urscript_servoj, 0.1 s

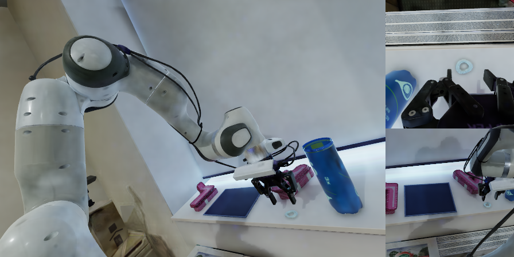R joints -9 22 -2 -130 -2 153 -16, 530 -107 56, 0 -3 -100, -9 100 -3, 61. Camera 39 -464 421, 63 78 -2, 69 -57 -45
servoj([-0.1610, 0.3851, -0.0314, -2.2692, -0.0340, 2.6755, -0.2756])
rq_move(78)

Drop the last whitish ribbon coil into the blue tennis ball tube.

servoj([-0.1612, 0.4598, -0.0315, -2.2529, -0.0341, 2.7372, -0.2738])
rq_move(81)
